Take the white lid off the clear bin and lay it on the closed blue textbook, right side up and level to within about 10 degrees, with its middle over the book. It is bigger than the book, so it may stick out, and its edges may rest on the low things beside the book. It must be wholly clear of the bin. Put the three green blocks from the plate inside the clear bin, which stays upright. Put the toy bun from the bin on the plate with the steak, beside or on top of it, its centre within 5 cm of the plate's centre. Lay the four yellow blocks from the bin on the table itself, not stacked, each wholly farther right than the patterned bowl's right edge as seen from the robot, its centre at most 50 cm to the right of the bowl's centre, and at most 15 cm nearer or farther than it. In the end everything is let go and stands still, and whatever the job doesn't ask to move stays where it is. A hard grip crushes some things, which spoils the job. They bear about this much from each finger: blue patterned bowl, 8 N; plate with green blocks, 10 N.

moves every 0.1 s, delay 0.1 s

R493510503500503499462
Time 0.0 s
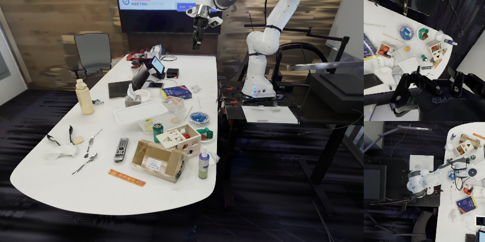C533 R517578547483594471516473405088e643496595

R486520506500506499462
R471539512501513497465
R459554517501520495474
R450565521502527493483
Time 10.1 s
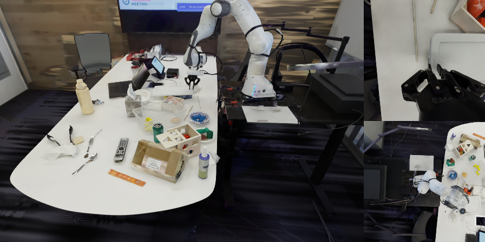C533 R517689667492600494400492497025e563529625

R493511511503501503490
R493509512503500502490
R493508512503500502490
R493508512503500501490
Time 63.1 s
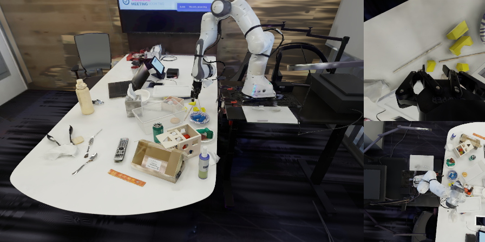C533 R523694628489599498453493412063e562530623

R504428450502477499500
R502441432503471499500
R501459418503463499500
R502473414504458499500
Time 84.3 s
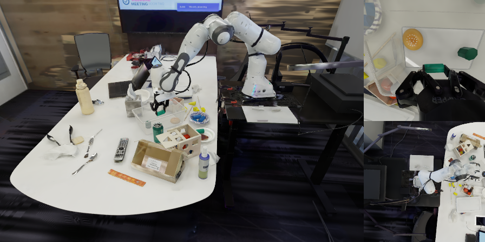C533 R460696574501600502416503445060e547552564

R496520490499503500490
R502514492498503500490
R502508494498503500490
R500505494498503501490
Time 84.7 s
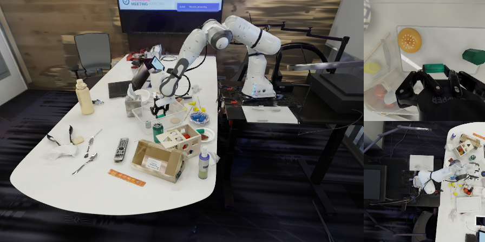C533 R460702573502600502416503446060e545558564

R499502494
R499501493
R499501493
R500501493
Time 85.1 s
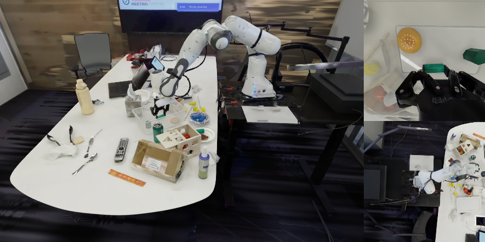C533 R460702573502600502416503447060e545558565

R500502494499502500515
R500502497500501500515
R499501499500501500515
R499501500500501500509
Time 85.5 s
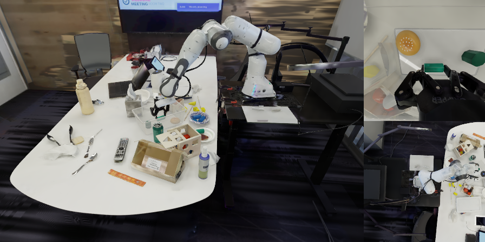C533 R460703571502600501415502447070e545558564

hold
hold
hold
R502490501
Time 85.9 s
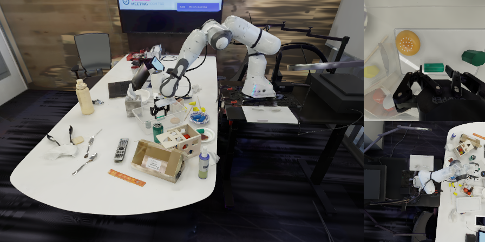C533 R460703571502600501415502448075e545558564

R504479502
R514459498500501500511
R525441495500501500511
R543431488500503500509
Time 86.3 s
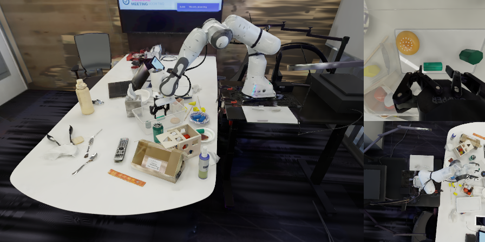C533 R460699571501600500414501448081e546555564

R558428480500504500500
R573431472500506501500
R582435468500507501500
R588442465500507501500
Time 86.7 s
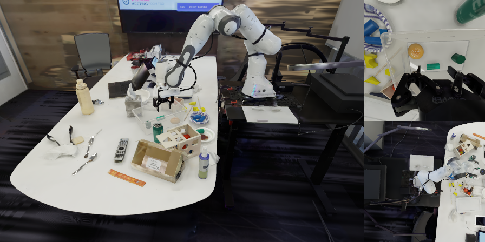C533 R469682565499600500412499452086e555537561

R591447464499508501500
R594461463499508502500
R595472462499508502500
R596491462499508502500
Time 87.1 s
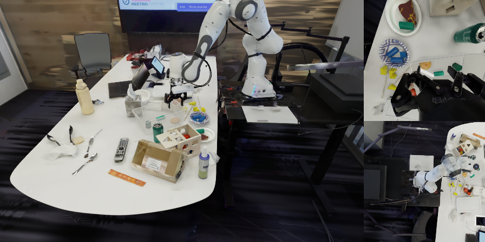C533 R491670551496600499409496458086e570521556

R594506463499508502500
R588519466499507502500
R581527470499506502500
R561537479500505501500
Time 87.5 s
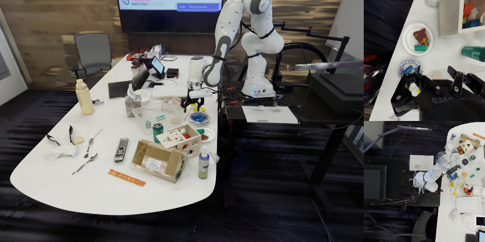C533 R516673538493600498406493466086e580515552

R541545487500504501500
R517546495
R501544501
R493530503
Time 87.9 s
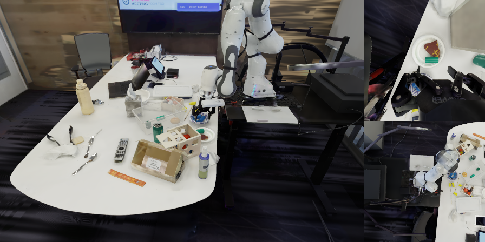C533 R530684532492600498405492469086e577520548

R491518502
R494508500
R497503499
hold
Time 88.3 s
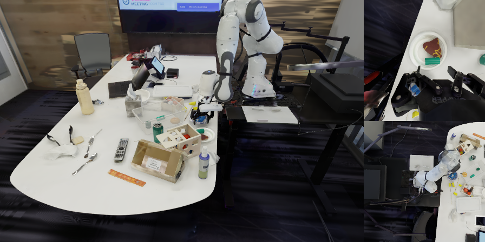C533 R528690532492600498404492472086e572526547

hold
hold
hold
hold
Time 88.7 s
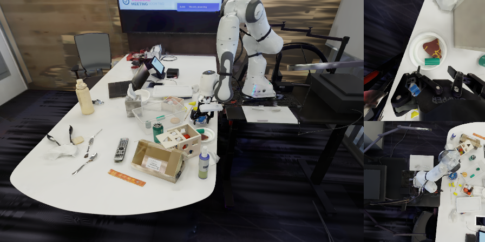C533 R528690532492600498405492470086e572526547

hold
hold
hold
hold
